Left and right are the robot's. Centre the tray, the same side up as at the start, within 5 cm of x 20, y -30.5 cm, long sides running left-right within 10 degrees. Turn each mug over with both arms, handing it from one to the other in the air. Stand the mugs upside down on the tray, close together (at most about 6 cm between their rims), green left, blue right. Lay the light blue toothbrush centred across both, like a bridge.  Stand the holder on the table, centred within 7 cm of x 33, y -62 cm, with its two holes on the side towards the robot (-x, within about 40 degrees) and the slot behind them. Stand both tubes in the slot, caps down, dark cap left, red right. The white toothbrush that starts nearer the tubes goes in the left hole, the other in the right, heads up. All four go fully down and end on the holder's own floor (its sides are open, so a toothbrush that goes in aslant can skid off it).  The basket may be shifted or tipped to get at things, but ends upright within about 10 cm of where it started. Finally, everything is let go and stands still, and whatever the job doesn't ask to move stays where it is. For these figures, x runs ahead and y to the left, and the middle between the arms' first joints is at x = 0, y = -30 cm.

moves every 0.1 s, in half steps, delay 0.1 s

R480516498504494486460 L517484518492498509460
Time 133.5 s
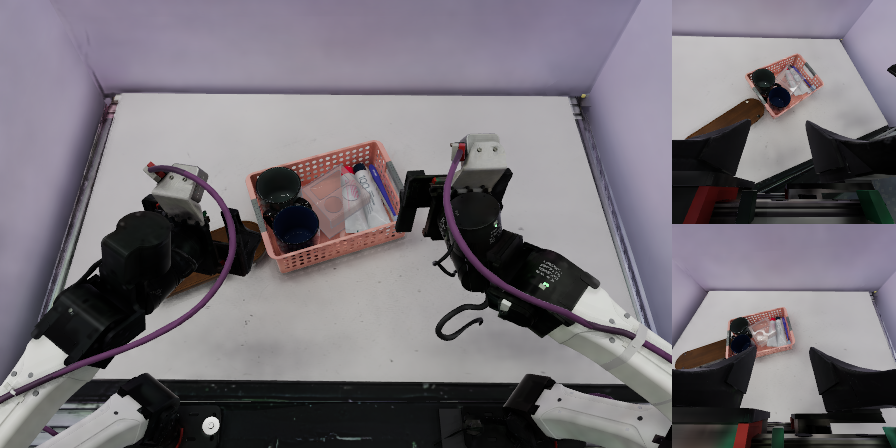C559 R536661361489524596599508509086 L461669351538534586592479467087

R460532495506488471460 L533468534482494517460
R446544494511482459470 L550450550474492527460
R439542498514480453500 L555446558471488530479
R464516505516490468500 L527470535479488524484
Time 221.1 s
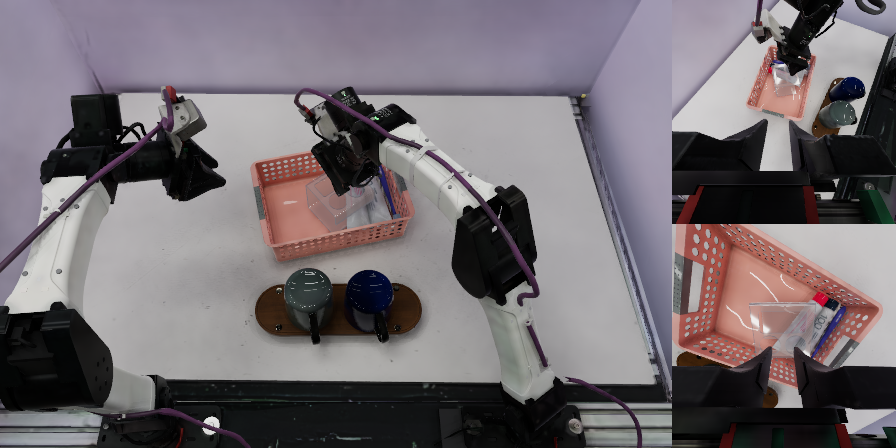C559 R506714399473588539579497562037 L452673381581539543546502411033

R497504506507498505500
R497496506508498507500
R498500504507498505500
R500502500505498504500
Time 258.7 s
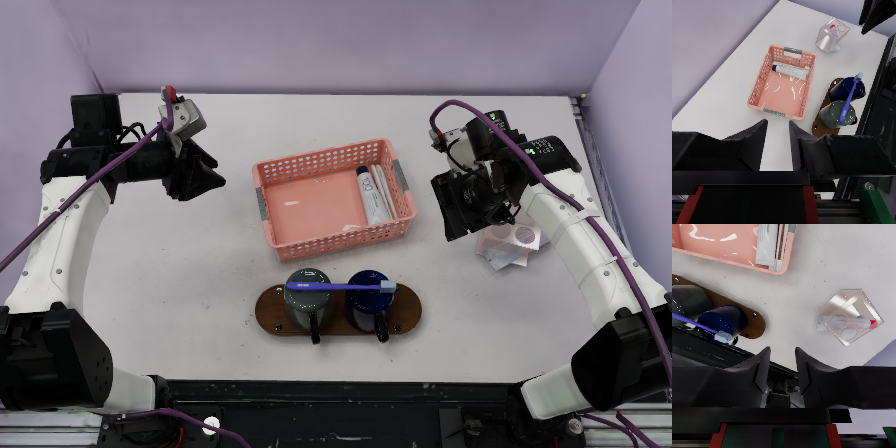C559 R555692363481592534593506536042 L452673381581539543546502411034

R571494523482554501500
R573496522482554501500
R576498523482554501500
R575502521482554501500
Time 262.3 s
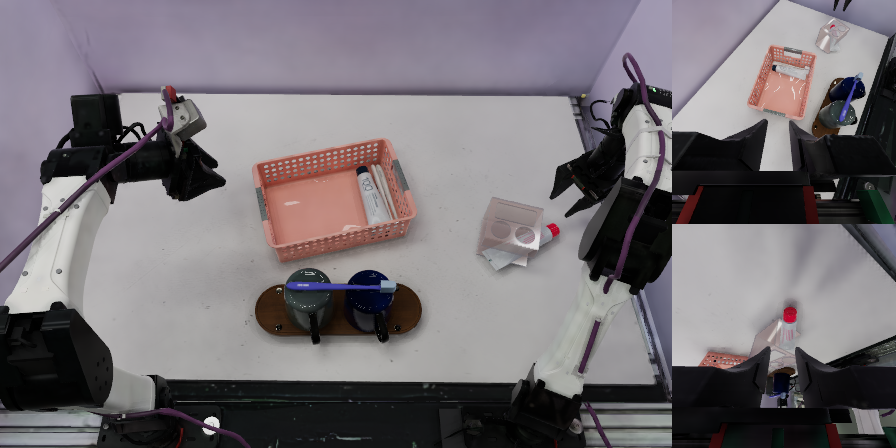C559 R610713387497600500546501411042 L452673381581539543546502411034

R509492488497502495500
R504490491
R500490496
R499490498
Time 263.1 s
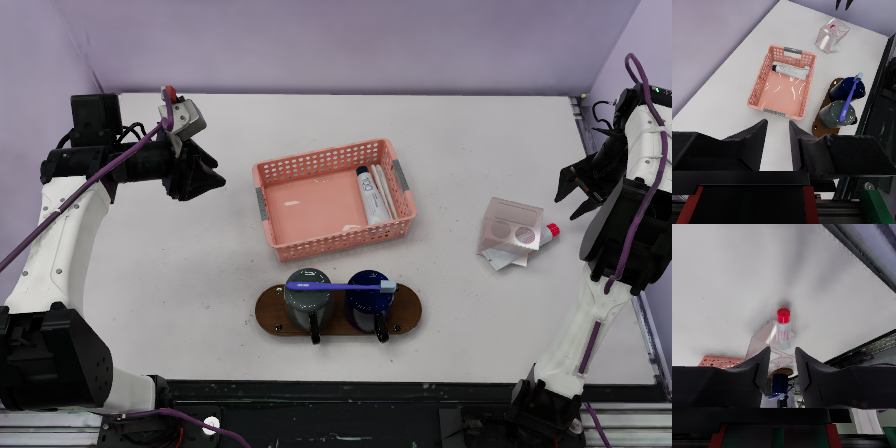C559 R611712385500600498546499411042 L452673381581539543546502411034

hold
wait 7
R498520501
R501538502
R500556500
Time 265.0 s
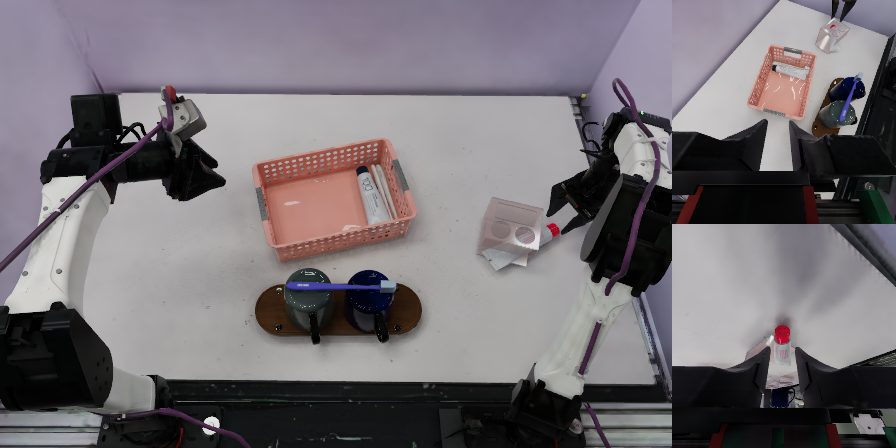C559 R611726384499600498545498411042 L452673381581539543546502411034

R499534503
R498536501
R497532499
R497532499
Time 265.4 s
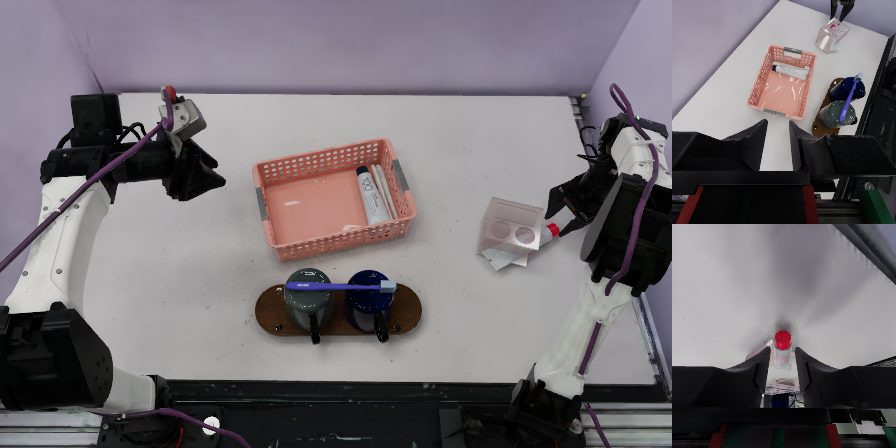C559 R611728385500600499545499411042 L452673381581539543546502411034

R497534499
R495538496
R495538496
R496534498
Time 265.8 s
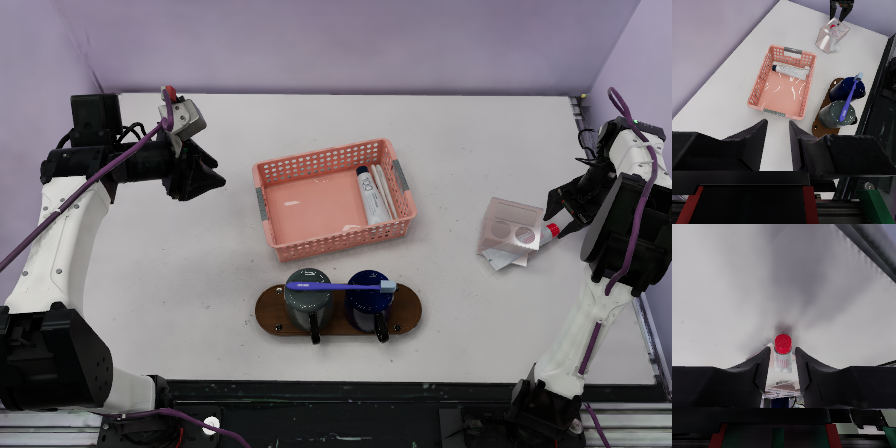C559 R611730385500600499545499411042 L452673381581539543546502411034

R496528498
R496526498
R494526494495500503500
R494524494495500503500
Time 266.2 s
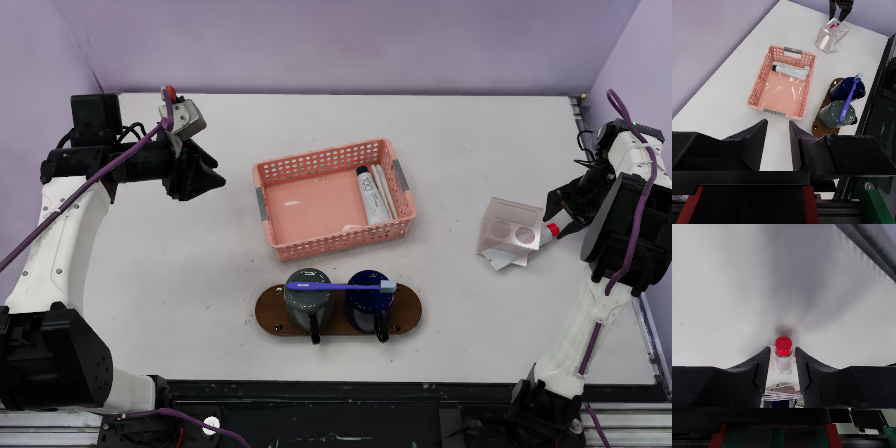C559 R611731385500600500545500411042 L452673381581539543546502411034

R494524494495500503500
R495522496495500503500
R496520498
R496516498
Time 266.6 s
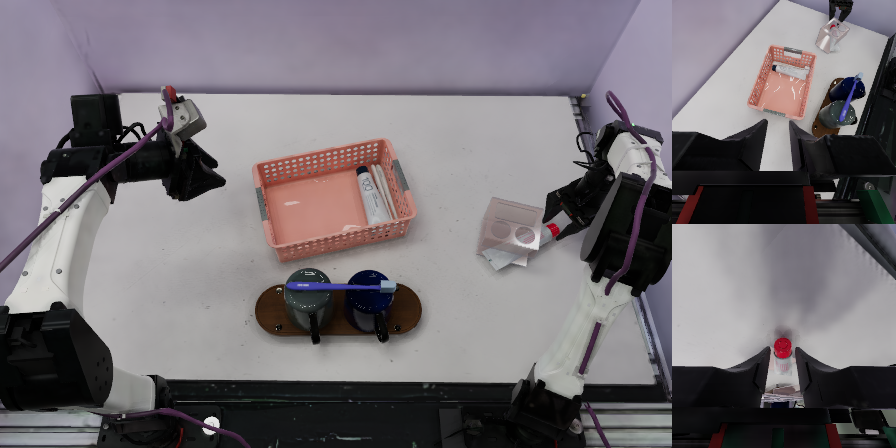C559 R611732385500600499545499411042 L452673381581539543546502411034

R496510498
hold
hold
hold
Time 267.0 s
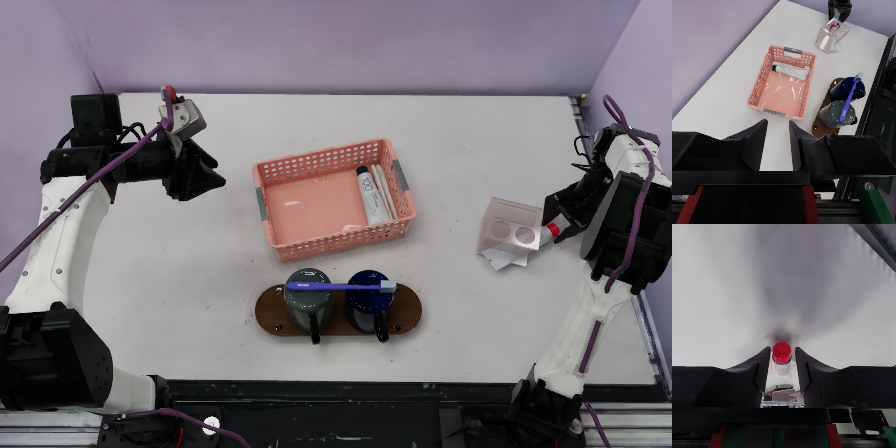C559 R611734384499600498545498411042 L452673381581539543546502411034

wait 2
R500498500500500500460
R500498500500500500460
R500498500500500500471
R500498500500500500473
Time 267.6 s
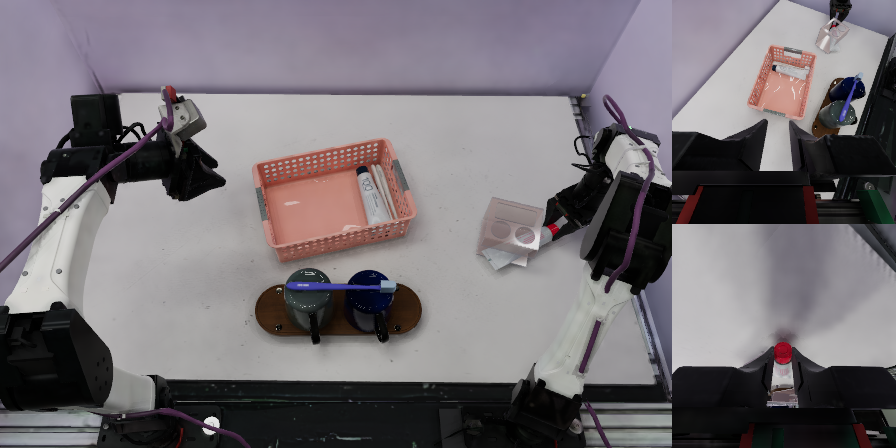C559 R611734384499600498545498411028 L452673381581539543546502411034

R500498500500500500473
R500498500500500500473
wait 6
R509494499500496500490
R516490500500494500490
R525490499502480499490
R532488500502468499490
R536490495499456498490
R536492491497448499490
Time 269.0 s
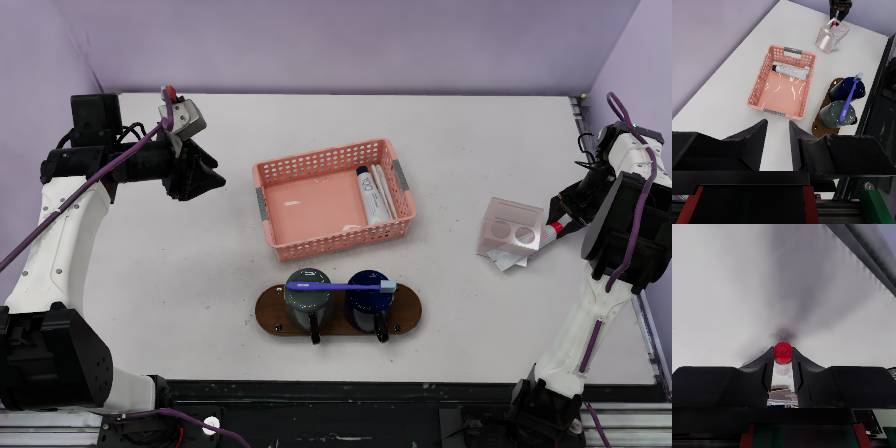C559 R614733385500600500552500415028 L452673381581539543546502411034

R531494489496444500490
R530496487496442500490
R527496487495442499490
R525496488496442498490
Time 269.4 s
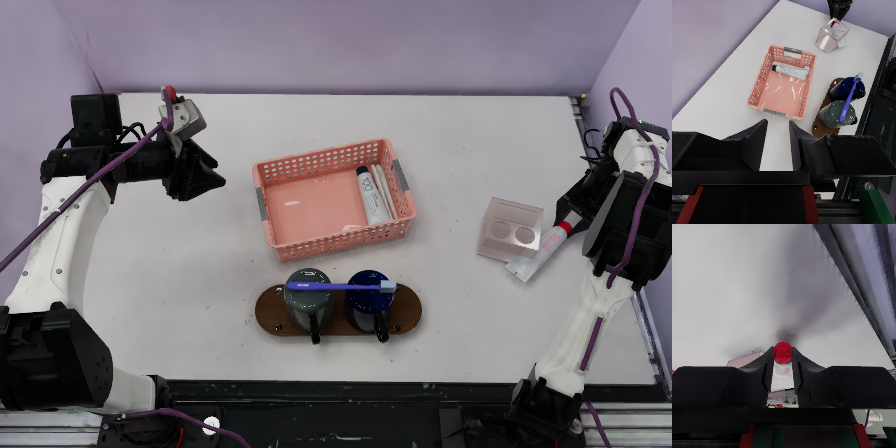C559 R618733385500600500573500432028 L452673381581539543546502411034

R523496489496442498490
R523496489496442498490
R523498491496444498490
R521502492496446498490
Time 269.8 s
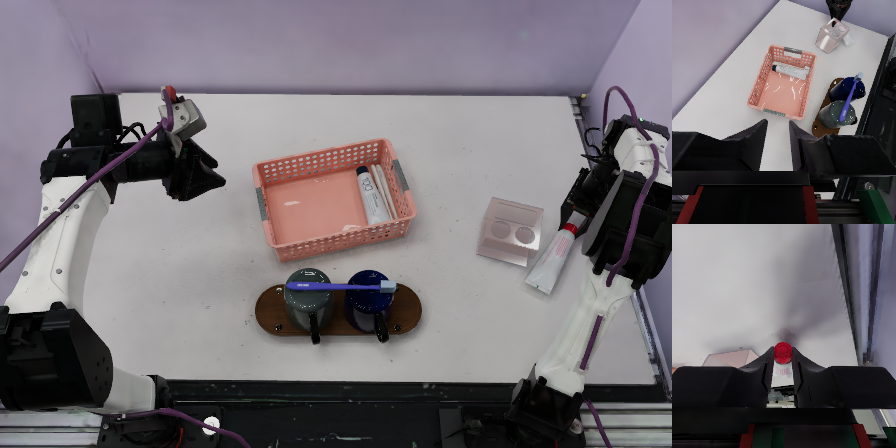C559 R620733384500600500586500449028 L452673381581539543546502411034

R515506494496454498490
R511510496498460497490
R510510497498470497490
R510508497498480497490
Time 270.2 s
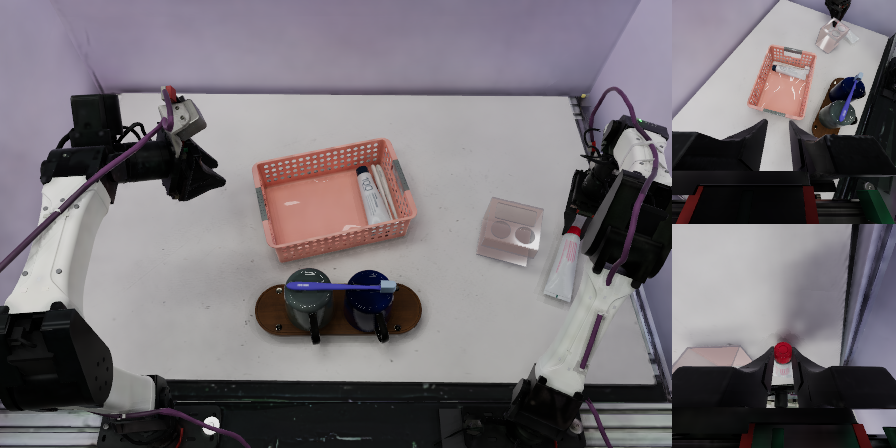C559 R621734384500600499594500465028 L452673381581539543546502411034

R507508496496486498490
R506508494496490498490
R504508495496492498490
R504506495496492498490
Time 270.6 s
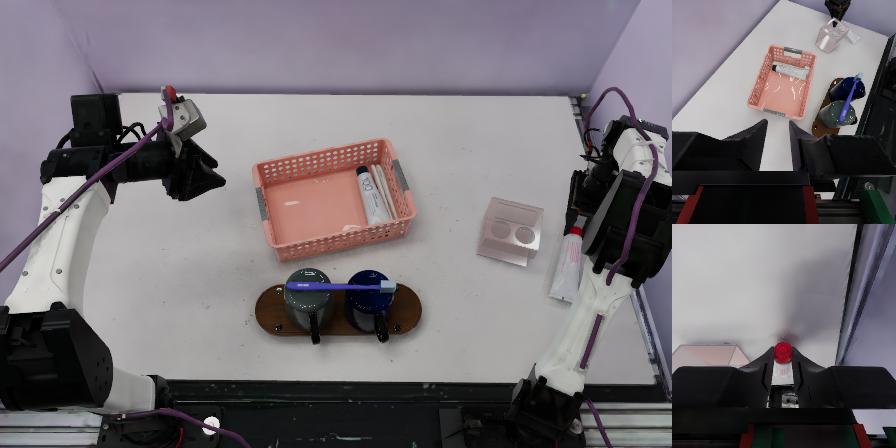C559 R622734384500600499595500468028 L452673381581539543546502411034

R502506496496494498490
R502504496
hold
hold
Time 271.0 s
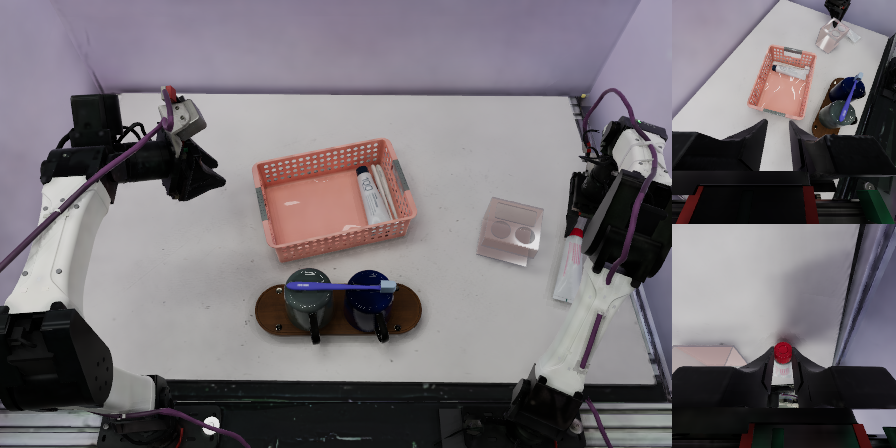C559 R622735383501600498595499470028 L452673381581539543546502411034

hold
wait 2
R500500500500500500533
R500500500500500500533
R500500500500500500531
